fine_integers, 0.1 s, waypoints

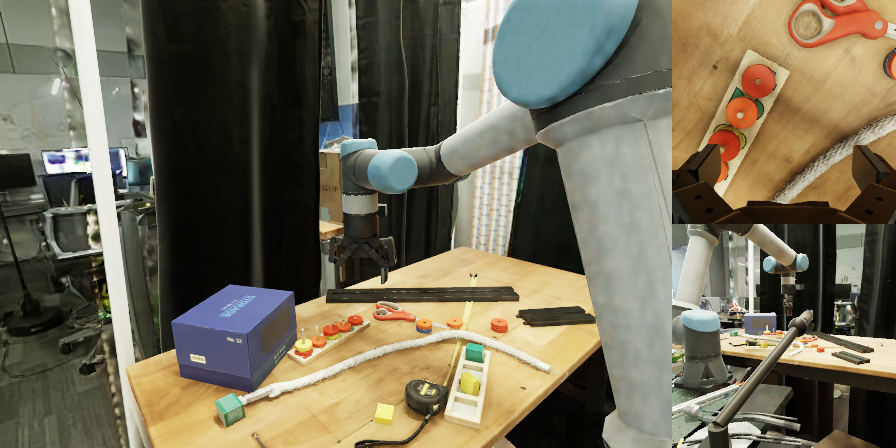R 611 -85 142, 0 0 -100, -87 -49 0, 85. Camera 79 500 466, 70 -67 -24, -70 -71 -5
61107,-8541,14196,-27137,15803,50,8493

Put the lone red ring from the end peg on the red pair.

65787,-10058,10796,-26822,16375,-49,8493
